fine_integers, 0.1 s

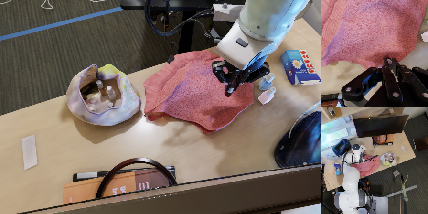R 656 60 137, -1 3 -100, 3 100 3, 14. Camera 965 -126 607, -45 0 -89, -2 100 1
65642,5962,13684,-533,-31258,-435,1436

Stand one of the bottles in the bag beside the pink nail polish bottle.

66194,9426,12547,-941,-31359,-3,0
